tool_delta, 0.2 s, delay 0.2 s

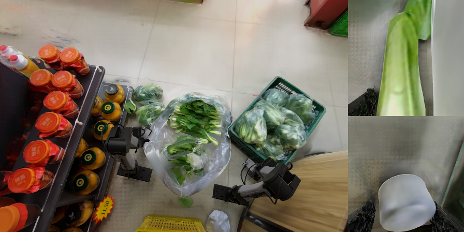R 553 1191 34, 31 95 -2, 69 -21 69, 55. L -213 1197 263, 18 93 31, 90 -3 -44, 58. Camera 1213, -1 94 35, 100 1 0

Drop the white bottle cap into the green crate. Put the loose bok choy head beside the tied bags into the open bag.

R503507503498502500485 L509494501504501499485
